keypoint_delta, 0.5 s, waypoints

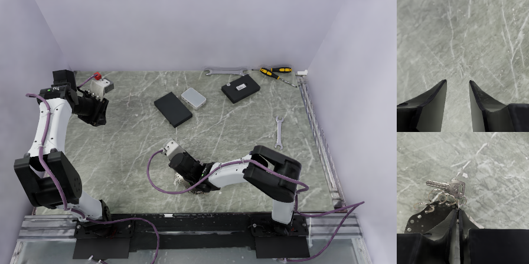R -37 930 426, -38 56 73, 69 -35 63, 3. L -333 781 515, 31 83 46, 84 -1 -54, 29. Camera 957, 2 86 51, 100 -3 0

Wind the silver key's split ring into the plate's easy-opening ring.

R501497498492505493507498506 L500500500504500498496500503
